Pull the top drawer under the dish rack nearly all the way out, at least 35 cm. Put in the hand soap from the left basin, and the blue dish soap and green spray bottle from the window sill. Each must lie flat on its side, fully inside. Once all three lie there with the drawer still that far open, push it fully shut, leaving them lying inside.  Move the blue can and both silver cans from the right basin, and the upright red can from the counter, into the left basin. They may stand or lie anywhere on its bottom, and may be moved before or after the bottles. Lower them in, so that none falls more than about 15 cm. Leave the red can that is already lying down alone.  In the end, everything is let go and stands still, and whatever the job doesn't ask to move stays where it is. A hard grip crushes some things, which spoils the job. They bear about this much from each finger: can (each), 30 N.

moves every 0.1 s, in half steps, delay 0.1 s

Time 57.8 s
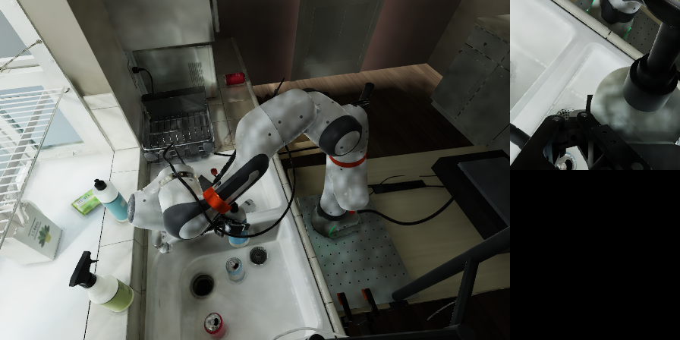C551 R489685353569568525560465428064e543606381

R431452685486494510490
R432450683487494513490
R431448682487494513490
R429448681488494511490
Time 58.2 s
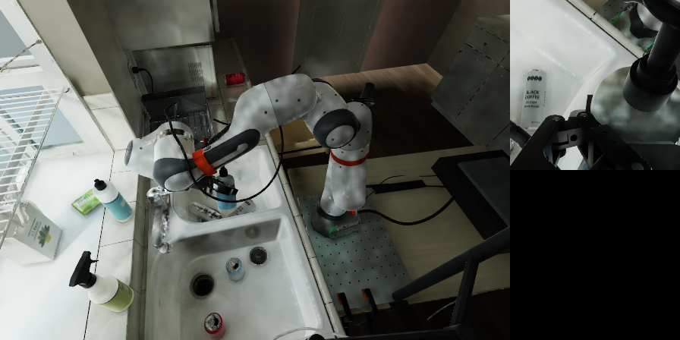C551 R479680381566573518561461431064e544605387

R427448680488494511490
R423450679489494509490
R417454680489494509490
R416460682489494509490
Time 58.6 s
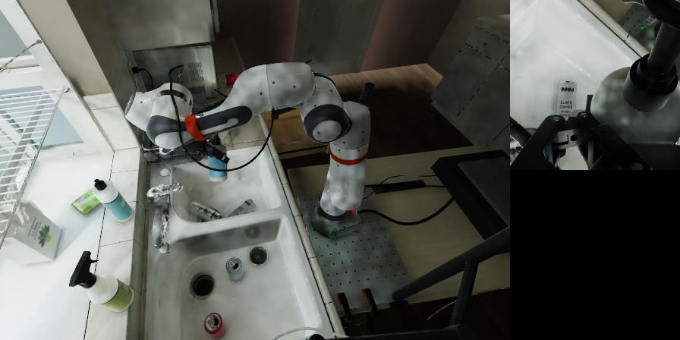C551 R470672408561578512564460435064e542606394

R416464682487494508490
R434476684488494511490
R449488687486494514490
R478504689485492519490
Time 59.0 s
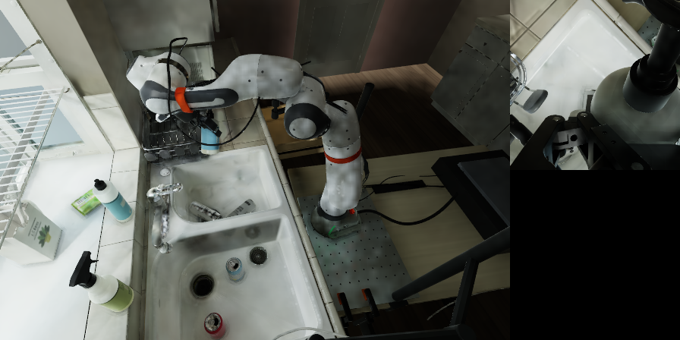C551 R462667435557582506567458439064e535612402

R500516692485490523490
R517528693484490528490
R527534688483490529490
R531540681479490532490
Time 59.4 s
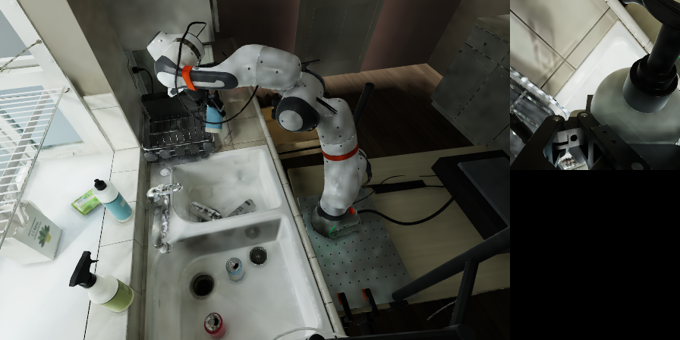C551 R465669464549587499572459444064e535615413

R535544679479490532490
R543550672481490533490
R546552669481490533490
R563556652481490536490
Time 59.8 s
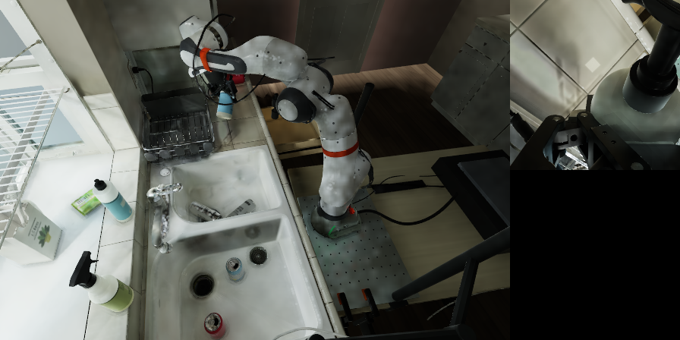C551 R474676491536593489579464451064e539616423

R579560638481490536490
R599566623482490538490
R618572609482492538490
R627576598482492538490
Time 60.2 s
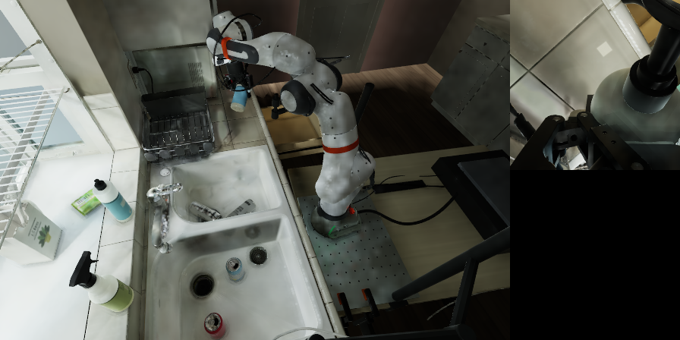C551 R489685512521595478586472457064e546618432

R633576592482492538490
R630582583483492537490
R626588578483494537490
R615606552482496538490
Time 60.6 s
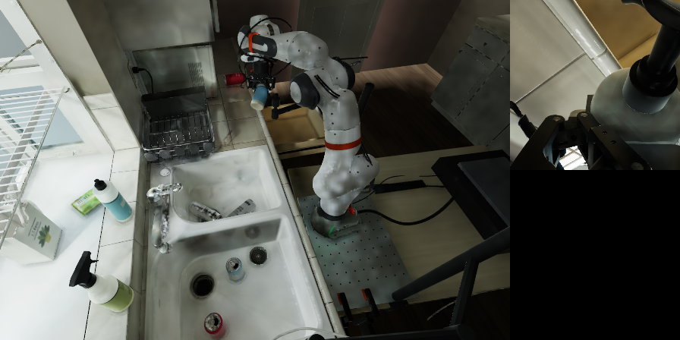C551 R515697527502594465591484462064e557620441

R604622528484498539490
R589640499484502539490
R578648477485504538490
R549650463489504531490
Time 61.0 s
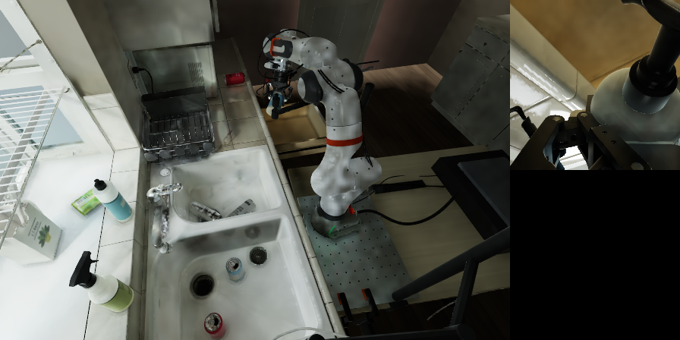C551 R533717529484588455592497462064e565623448

R526646457492504526490
R490640457498502518490e522514517
R464634460501500510490e514518519
R450626463503500507490
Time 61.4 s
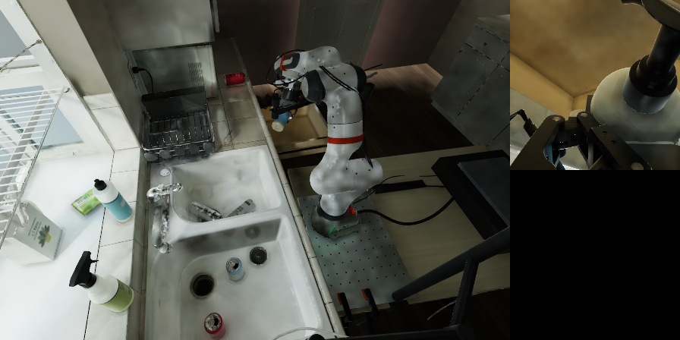C551 R535739523474583451591505459064e568627452

R448622466
R457612471
R460602476
R469582482e508526520
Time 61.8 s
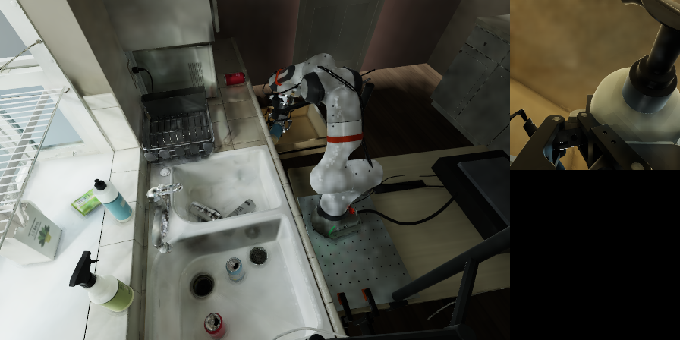C551 R529755518473583450591505460064e568631455

R473566487e515522517
R483544493
R495528497
R502516501
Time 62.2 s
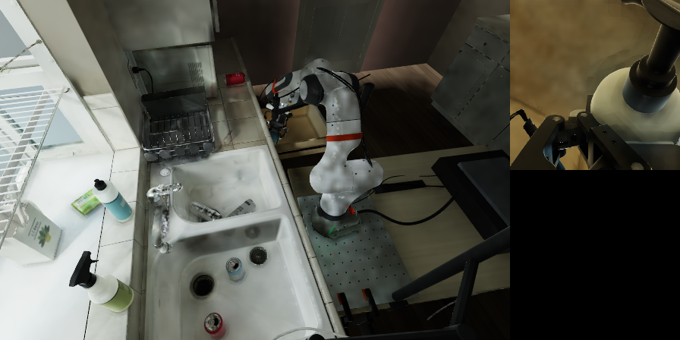C551 R524765515471582450591508460064e568635458

R504508501505500496490e516498501
R504506501505500496490e516496501
R504504501503500495490
R507506500503500495490
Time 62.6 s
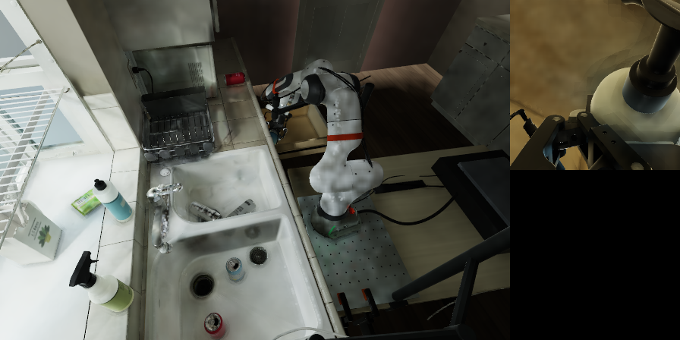C551 R524765515471582451591508460064e569636458

R506506499503500495490
R503506499
R501504498
R503500499
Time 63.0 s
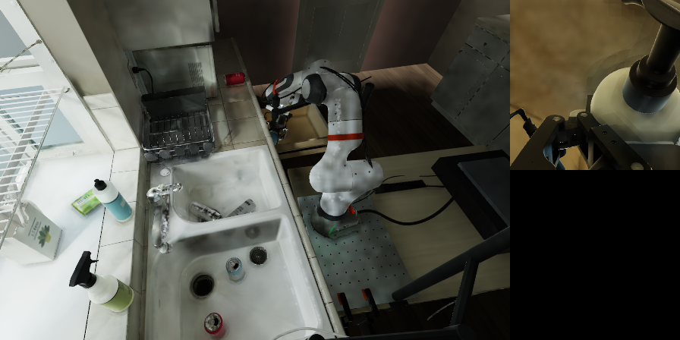C551 R524766516472583452591507460064e570636458

hold
hold
hold
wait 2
R501498498501498498517
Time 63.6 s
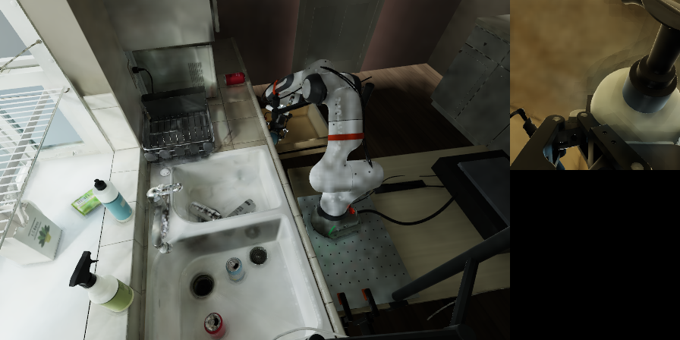C551 R524766516473583452591507460064e570636458

R501498498501498498517
R505490503500500500517
R506482509500500500511e519496500
R515456522499502497500e526490498
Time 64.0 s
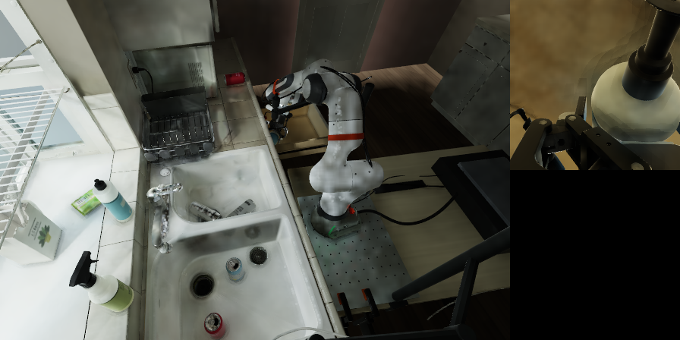C551 R524765516473584452591507460080e571635458

R523434534499504497500
R531400554499512494500
R536376569499520490500
R535356581501528484500
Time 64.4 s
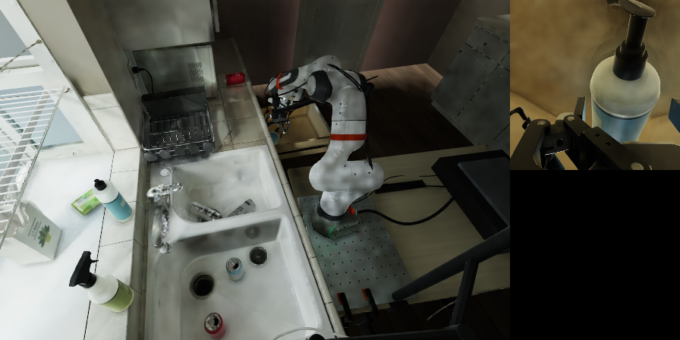C551 R528755522473585455590506456081e574632456

R533346584500534478500
R505348568500536474500
R479356553500536474500
R431370521502532472500
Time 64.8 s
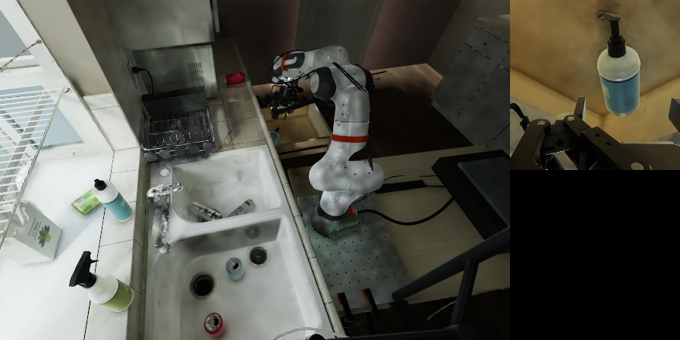C551 R532731534474589463580499441081e575626451

R394382497500530471500
R367392472501528469507
R358396461499526468507
R365410440499528468505
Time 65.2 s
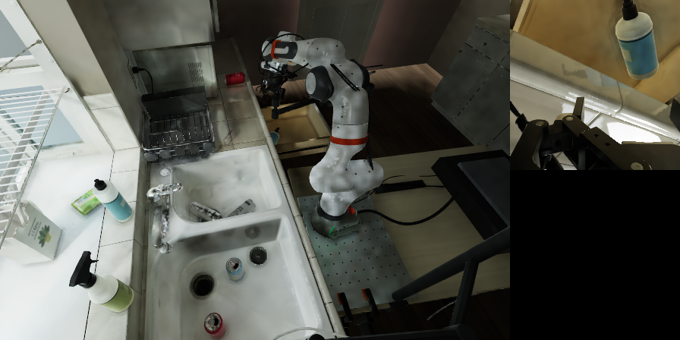C551 R513709533482594470567489427088e567620445

R374422426499530468500
R391446397499534466500
R404464372497536465500
R415482348498538463500
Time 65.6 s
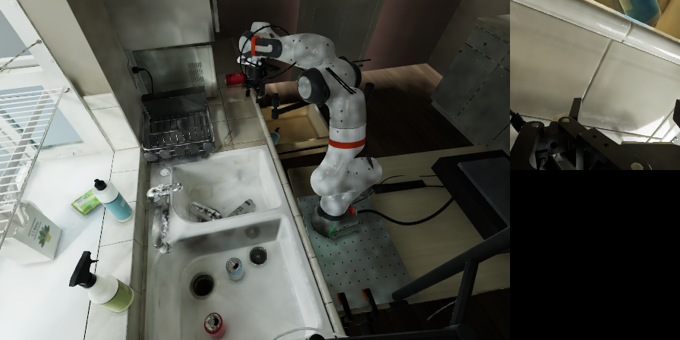C551 R495699522491596472553481418088e560616438

R424494332496538462500
R433500322497538465500
R442504318500538467500
R461514316503536473500
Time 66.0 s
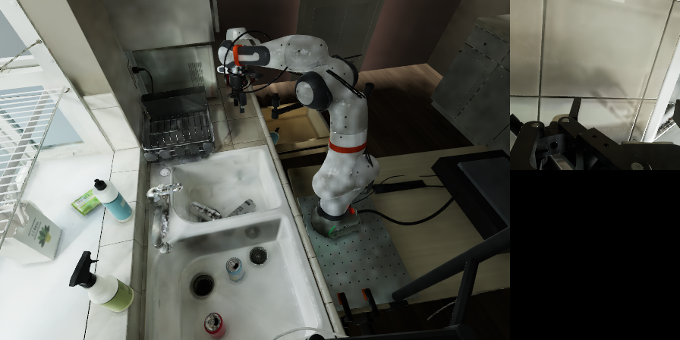C551 R478696493504596472529472409088e555609425

R474522315507536478500
R486532314511536483500
R492536308512536489500
R495536305513536492500
